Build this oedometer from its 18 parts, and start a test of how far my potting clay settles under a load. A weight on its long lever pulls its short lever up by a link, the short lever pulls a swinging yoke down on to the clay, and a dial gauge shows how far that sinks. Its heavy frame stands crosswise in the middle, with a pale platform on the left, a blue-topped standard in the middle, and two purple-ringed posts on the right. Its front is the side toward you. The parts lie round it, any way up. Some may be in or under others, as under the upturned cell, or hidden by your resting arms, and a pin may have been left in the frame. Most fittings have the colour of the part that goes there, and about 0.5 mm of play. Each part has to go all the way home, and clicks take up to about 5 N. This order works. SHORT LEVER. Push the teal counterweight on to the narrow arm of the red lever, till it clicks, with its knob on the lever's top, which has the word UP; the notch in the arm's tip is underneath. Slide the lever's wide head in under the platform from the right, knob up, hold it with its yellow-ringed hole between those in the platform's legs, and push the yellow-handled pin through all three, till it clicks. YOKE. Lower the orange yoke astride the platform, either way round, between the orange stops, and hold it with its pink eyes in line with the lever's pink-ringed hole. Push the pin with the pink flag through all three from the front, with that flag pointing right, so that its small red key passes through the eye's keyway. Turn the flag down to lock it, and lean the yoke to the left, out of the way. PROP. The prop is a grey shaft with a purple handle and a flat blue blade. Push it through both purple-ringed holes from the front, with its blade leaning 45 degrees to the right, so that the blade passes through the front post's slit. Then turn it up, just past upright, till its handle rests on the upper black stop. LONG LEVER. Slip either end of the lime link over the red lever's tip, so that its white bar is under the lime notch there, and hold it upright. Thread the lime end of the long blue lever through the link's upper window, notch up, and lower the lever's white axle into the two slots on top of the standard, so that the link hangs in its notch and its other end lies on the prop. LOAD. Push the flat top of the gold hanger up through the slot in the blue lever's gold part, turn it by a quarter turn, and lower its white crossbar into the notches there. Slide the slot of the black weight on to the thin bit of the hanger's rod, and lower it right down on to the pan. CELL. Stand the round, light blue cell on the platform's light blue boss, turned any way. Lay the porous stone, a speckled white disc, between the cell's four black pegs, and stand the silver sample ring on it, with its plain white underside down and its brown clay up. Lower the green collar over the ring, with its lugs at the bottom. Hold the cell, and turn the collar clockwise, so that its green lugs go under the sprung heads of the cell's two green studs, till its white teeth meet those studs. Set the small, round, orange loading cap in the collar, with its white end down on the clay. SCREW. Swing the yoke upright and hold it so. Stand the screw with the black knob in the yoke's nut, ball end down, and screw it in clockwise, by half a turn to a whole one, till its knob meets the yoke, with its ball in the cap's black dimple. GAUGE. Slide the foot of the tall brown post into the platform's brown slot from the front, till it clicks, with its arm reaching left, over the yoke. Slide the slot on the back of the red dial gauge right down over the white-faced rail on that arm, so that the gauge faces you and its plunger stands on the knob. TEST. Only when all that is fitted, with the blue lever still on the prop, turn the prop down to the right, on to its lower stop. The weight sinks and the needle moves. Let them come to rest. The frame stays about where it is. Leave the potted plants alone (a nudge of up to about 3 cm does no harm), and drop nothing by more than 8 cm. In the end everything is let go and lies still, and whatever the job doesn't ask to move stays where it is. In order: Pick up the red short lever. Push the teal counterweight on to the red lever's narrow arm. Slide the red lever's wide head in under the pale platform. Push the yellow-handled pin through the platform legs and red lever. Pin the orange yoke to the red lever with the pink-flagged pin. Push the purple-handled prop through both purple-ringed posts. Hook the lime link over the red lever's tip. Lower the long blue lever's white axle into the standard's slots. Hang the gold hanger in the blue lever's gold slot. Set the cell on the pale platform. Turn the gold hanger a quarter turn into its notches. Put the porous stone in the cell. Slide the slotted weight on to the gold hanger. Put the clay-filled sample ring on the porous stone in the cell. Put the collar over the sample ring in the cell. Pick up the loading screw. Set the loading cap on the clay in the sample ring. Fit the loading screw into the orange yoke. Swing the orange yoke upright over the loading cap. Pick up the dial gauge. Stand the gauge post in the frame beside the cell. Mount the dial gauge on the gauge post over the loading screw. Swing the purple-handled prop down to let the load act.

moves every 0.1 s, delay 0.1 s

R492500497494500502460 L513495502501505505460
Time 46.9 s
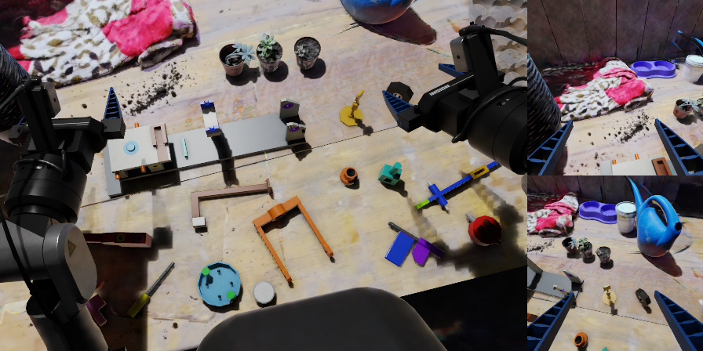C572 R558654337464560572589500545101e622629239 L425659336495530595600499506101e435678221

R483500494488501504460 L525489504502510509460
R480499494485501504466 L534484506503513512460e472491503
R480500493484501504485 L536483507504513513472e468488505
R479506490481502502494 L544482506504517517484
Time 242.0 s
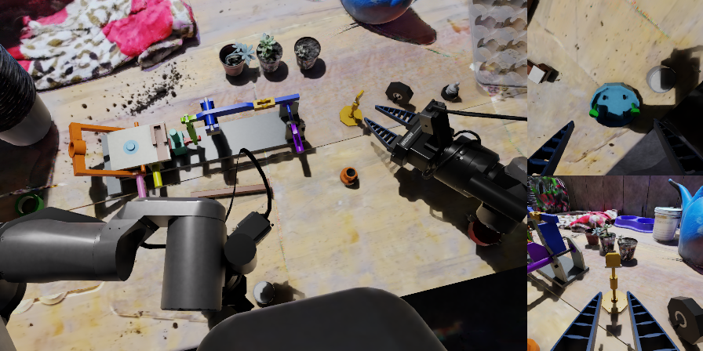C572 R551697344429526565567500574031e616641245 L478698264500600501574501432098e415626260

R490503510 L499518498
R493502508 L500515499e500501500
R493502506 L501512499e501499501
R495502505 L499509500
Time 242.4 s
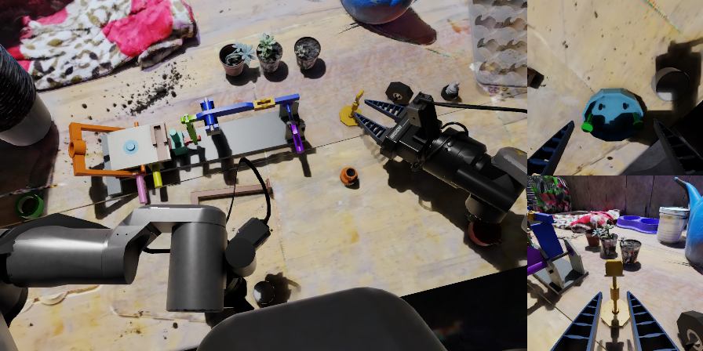C572 R547698347428526564566500575031e613643249 L477705263500600500574500432098e414629259

R496501505 L500508500
R498501503 L500506499
R498501503 L500506500
R498502503 L500507500
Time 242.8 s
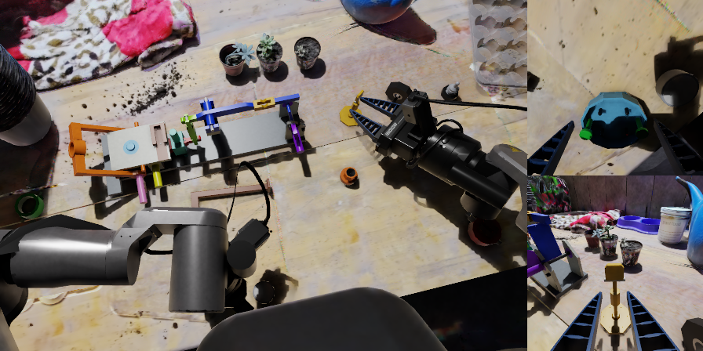C572 R545698349428526564566500575031e612643250 L477708263500600501574501432098e415629259

R498502503 L500507499
R499501502 L501505499
R500501501500500500469 L501502499500500500460
R500500501500500500469 L500501499500500500460
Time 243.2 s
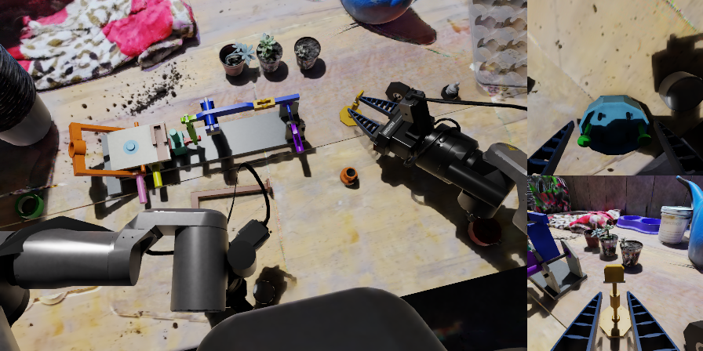C572 R544699349428526564566500575025e612644251 L477710263500600501574501432091e415631259

R500500500500500500482 L500501499500500500460
R500500500500500500489 L500501499500500500460
R500500500500500500489 L500501499500500500460
R500500500500500500489 L500501499500500500460
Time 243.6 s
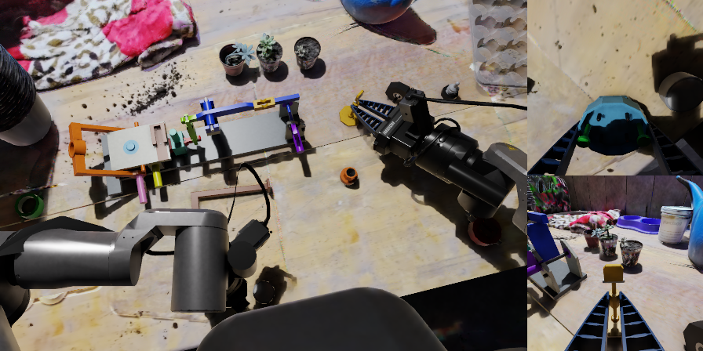C572 R544699349428526564566500575012e612644251 L477710263500600501574501432078e415630259

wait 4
R500487499 L499487500
R500475498 L497474500
R499469485501503500490 L485470511
R497472472500506500490 L474473518
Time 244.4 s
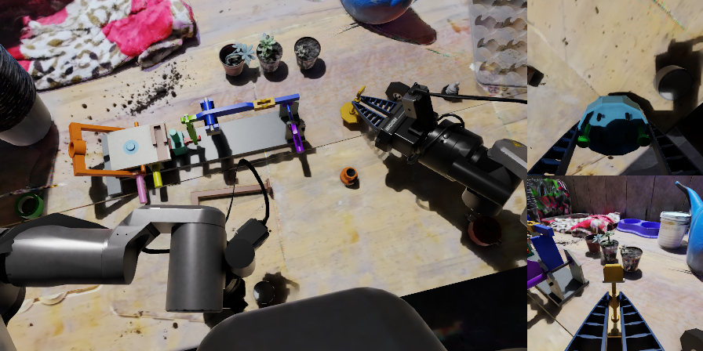C572 R544692348428526565567499574012e614641248 L476704263500600500573500432078e413627259

R493477460499507500490 L468478528501498500490
R493478458500508500490 L469482535501497500490
R487482458499509501490 L471485540501496500490
R482485459499509501490 L473486542501497500490
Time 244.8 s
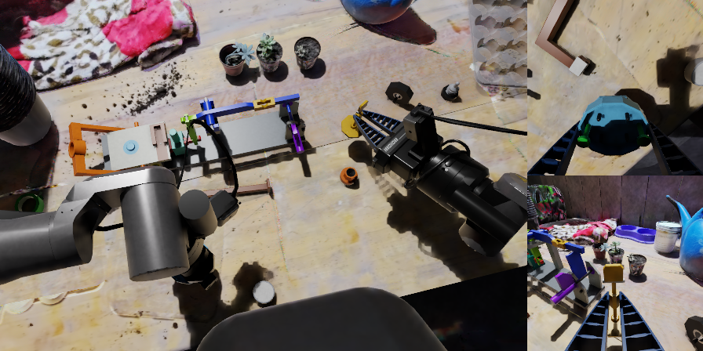C572 R541683334436526572574499567012e619640232 L464696274499600500574501433078e405620254

R475488462500508501490 L474488543
R471492464500509501490 L474488544501497500490
R466495467500509502490 L474489544500497500490
R462498468499508502490e465536472 L475489545
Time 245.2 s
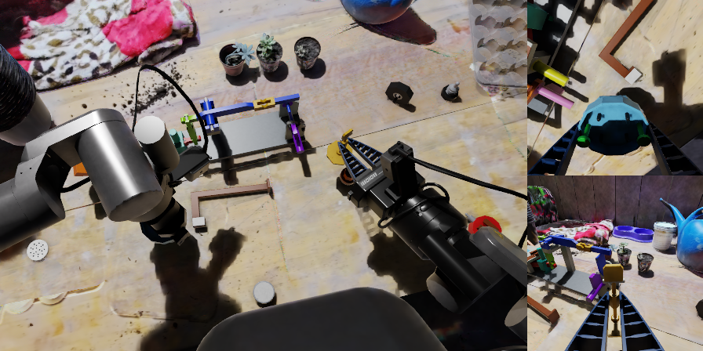C572 R532679319446526580583498556012e612651215 L453691291499600501575501434078e404616254

R461502475499509502490e458537479 L479490545500498499490
R458504481500509502490 L480490545501497499490
R472502489500505503490e461525484 L489494527e510496508
R476505497499504503490 L490494526
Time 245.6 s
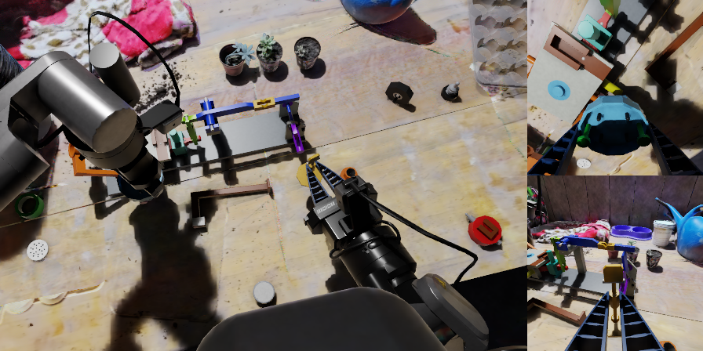C572 R518680310456526586589498546012e595666204 L443688308500600501577501436078e409615257

R475511503500506500490 L486495535
R474512507499506501490 L483494539500498500490
R481512512499505501490 L486496536
R485511515500504500490 L492506522
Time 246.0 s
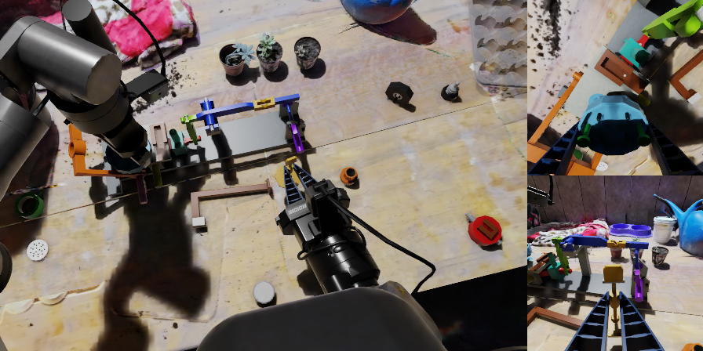C572 R509684312463526589592499538012e579674202 L437687322500600501577500436078e416614262

R485511515500503500490 L497515509
R491506509 L499512502
R496501503e500502506 L499505500
Re504500504
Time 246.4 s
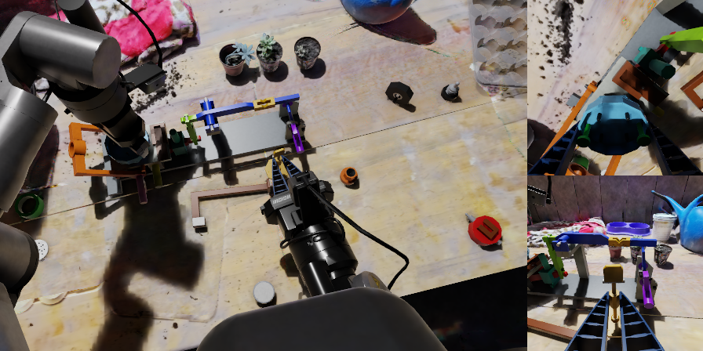C572 R505687317467526591594499534012e571677204 L436690326500600501578501437078e422616265

hold
hold
hold
L499503499505499501490
L499505498509499501490
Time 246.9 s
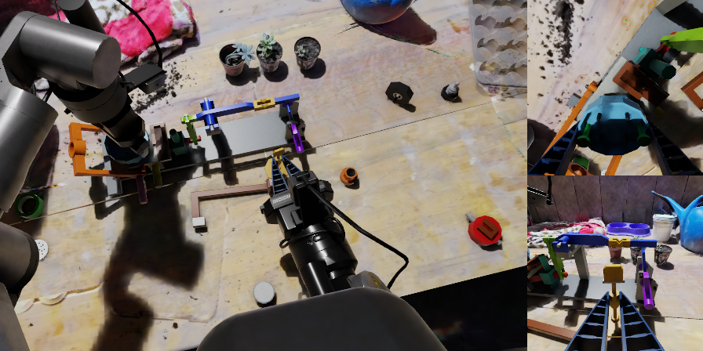C572 R505687317467526591594499535012e572677205 L436690326500600503578502438078e421616265

L498504496506500501490
L499503498
L499503500
L499502501
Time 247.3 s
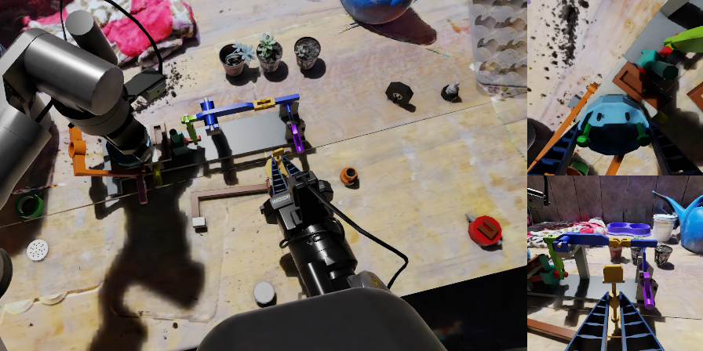C572 R505687317467526591594499535012e572677205 L436692325499600510578507438078e415617261

L499501503
L500501503495500500490
L500502502491500499490
L500501502494499499490
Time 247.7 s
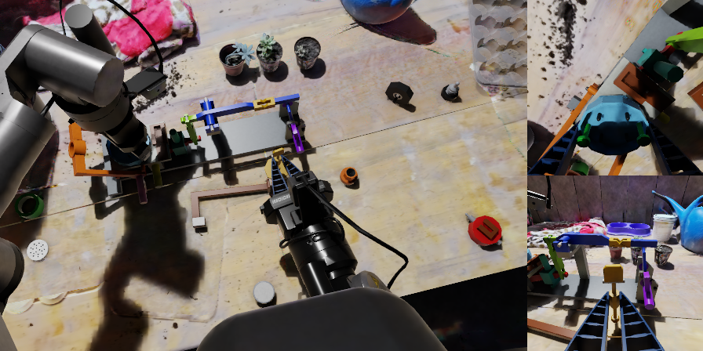C572 R505687317467526591594499535012e572677205 L436693326499600504578503437078e418617263

hold
hold
hold
hold
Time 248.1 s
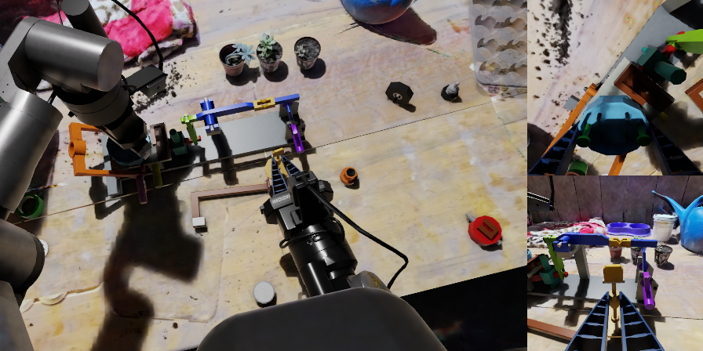C572 R505687317467526591594499535012e572677205 L436693326500600501579501438078e423617265

hold
hold
hold
L500500500
L500502500
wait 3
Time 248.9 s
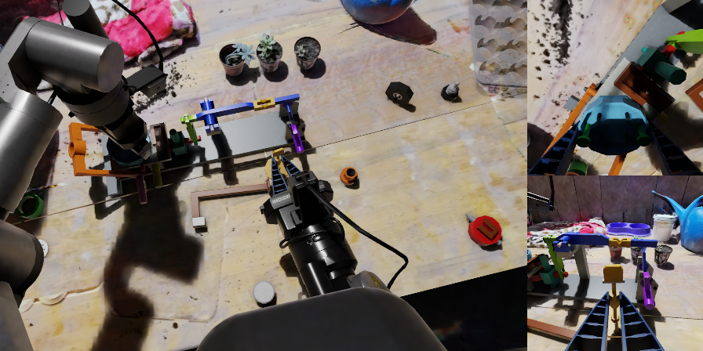C572 R505687317467526591594499535012e572677205 L436693326500600501579501438078e423617265

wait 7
L500501500500500500514
L500501500500500500511
L500502500500500500509
hold
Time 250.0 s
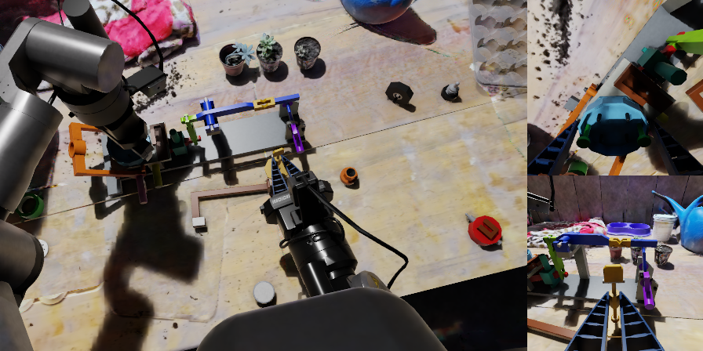C572 R505687317467526591594499535012e572677205 L436693326500600501579501438088e423617265

hold
hold
R497504509 L500486500
R494508518 L500472500
R494509522 L508459504504502495500
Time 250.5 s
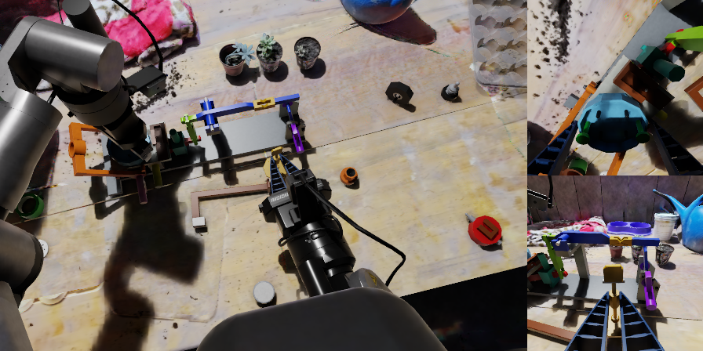C572 R504689319467527590594499535012e572678207 L435691325499600500578501438088e422616265

R494507521e501504526 L516456505507504491500
R494507520e504503527 L529457507512508485500
R494507519 L540458509515511481500
R494507518 L548471509516512480460
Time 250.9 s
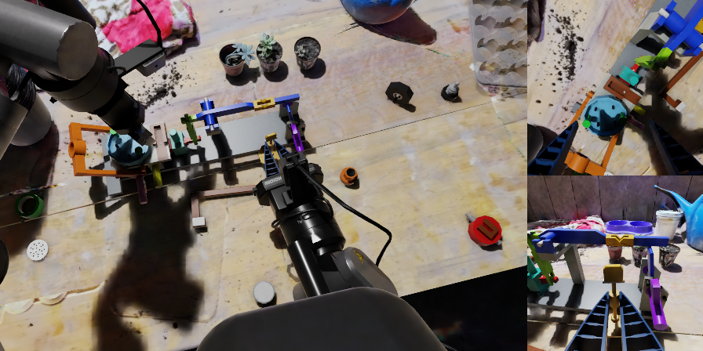C572 R502692327467526591594499535012e571679217 L445674328516598512573497431088e415611262

R495507518 L553483510516511479460
R496503511e503500516 L557493509515511480460
R498500504e508499513 L556497509515511481460
L559499508514512481460
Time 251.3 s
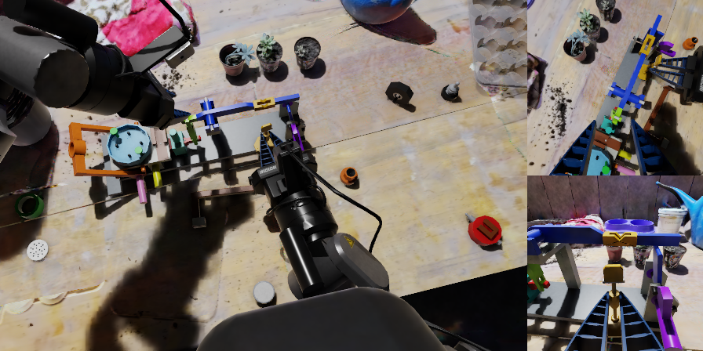C572 R500695332467526591594500534012e570680222 L467668334545584530559497419035e409616257

L559500508513511480474
L546505506510508484493
L533511503507506489500
Re508498507 L517515502504503494500
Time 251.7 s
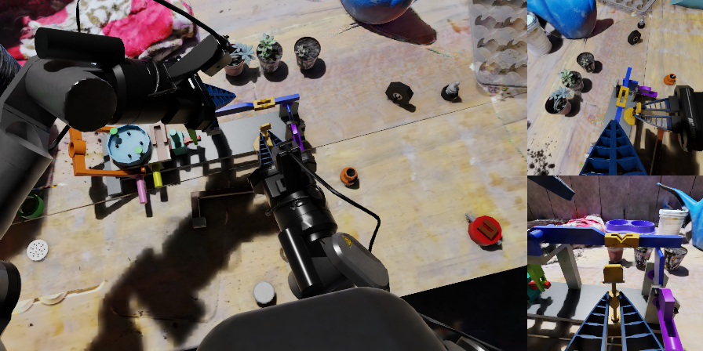C572 R500694332467526591594499535012e571680224 L487669338567565536546500411000e411627257

Re509498509 L505518500
L499511500
L500504500
hold
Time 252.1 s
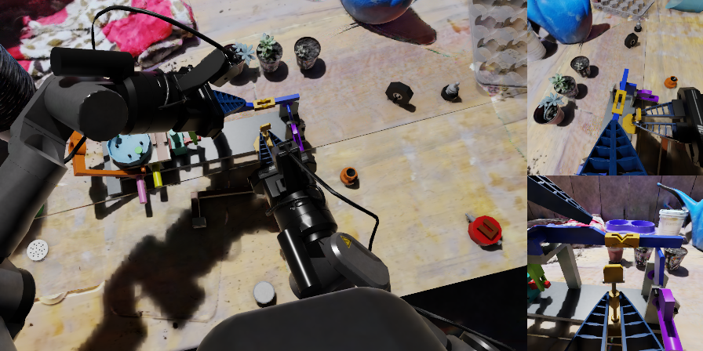C572 R500694332467526591594499535012e573679226 L490674338570562536545500411000e412633256

hold
hold
Re511497511
Re519493523
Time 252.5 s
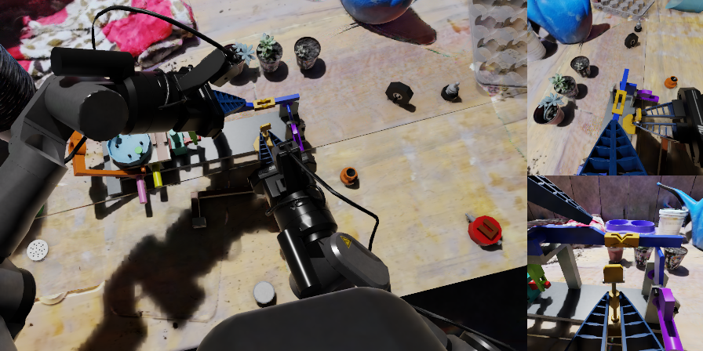C572 R500695332467526591594500534012e574679227 L490674338570562536545500411000e412633256

Re521490529
Re520488531
Re520486534
R503499501e520483537
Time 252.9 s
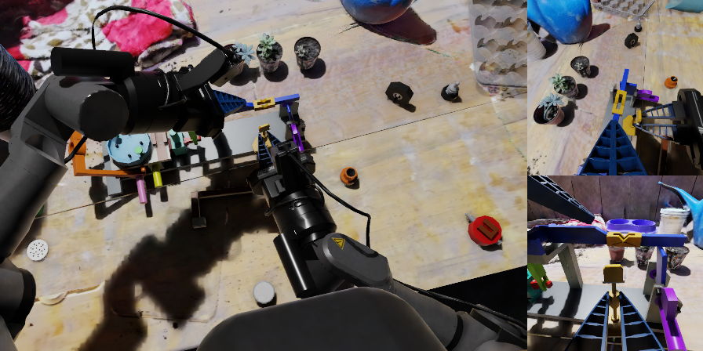C572 R499695331466527590594500535012e579676236 L490674338570562536545500411000e412633256

R504499501e516484531
R504499502
R504500501
R504501501
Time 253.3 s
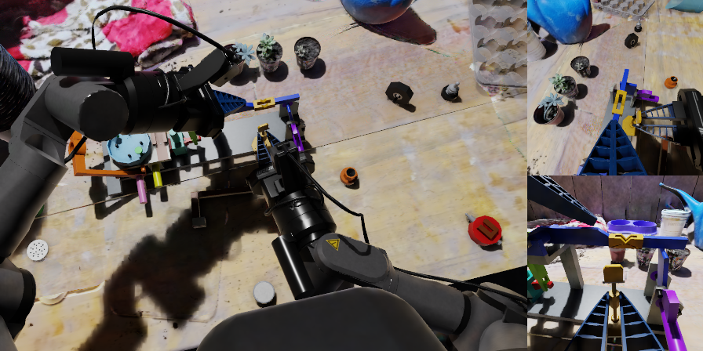C572 R499694332466526590593499536012e583673243 L490674338570562536545500411000e412633256

R503501501
R502500501
hold
hold
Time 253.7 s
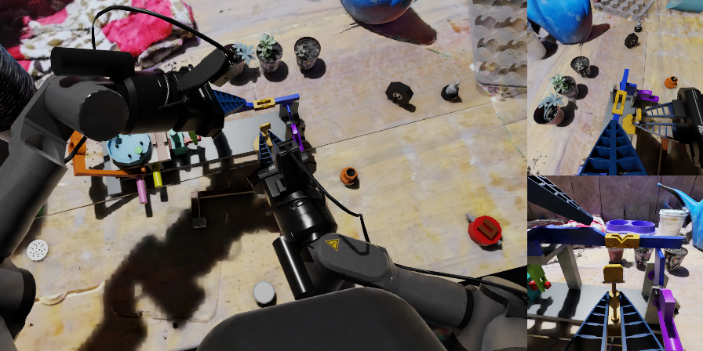C572 R500694332466526591594499535012e584672245 L490674338570562536545500411000e412633256

hold
hold
hold
R500500506500507501490
R500500512500513501490
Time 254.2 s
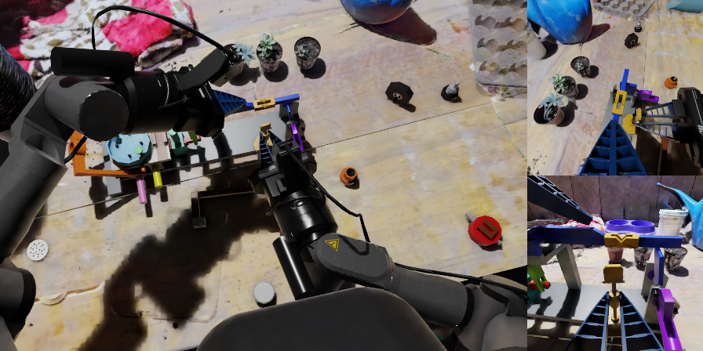C572 R500695332468526591594499533012e583672245 L490674338570562536545500411000e412633256

R497498509500509501490
R498498509500505500490
R500499510500504500490
R499498510500503501490
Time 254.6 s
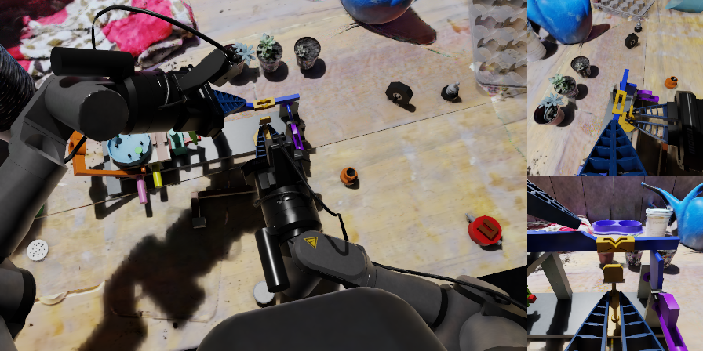C572 R500695336479526594598500522012e575675246 L490674338570562536545500411000e412633256

R500498507500502500490
R500499506
R499499507500500500490
R499499508501499501490
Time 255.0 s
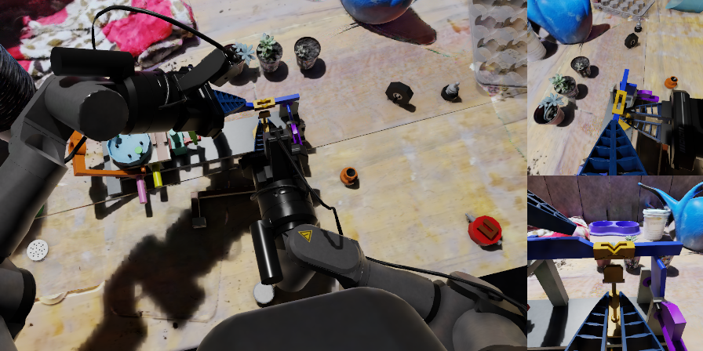C572 R499694339481527594598500520012e573675247 L490674338570562536545500411000e412633256

R500498507
R502500504
R501499502
hold
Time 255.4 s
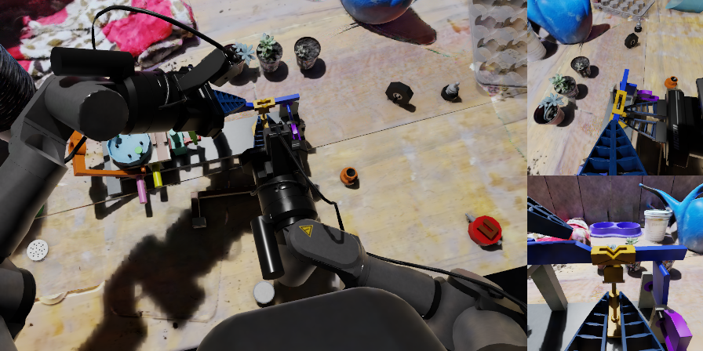C572 R499694340480526595598500521012e573675248 L490674338570562536545500411000e412633256

hold
R500498501500499499490 L500502500
R500497502 L500504500
R500495502 L499506499
R500495500 L499507499
R500495500 L499505499
